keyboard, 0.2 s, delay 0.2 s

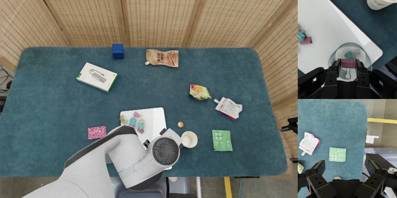R 463 567 66, 0 100 0, 5 0 -100, 85. L 49 785 50, -1 100 4, 73 4 -68, 29. Camera 869, 2 93 36, 100 -2 0

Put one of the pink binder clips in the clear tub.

L> r1 x29
